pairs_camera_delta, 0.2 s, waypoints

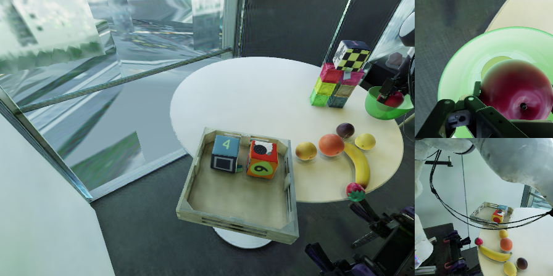R 690 -141 761, -1 71 70, -97 16 -18, 72. Camera 518, 0 -69 -72

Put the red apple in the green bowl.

position x=+2 y=+5 z=+13 rotation rx=+1.5 ry=+0.3 rz=-0.5 grip=-40
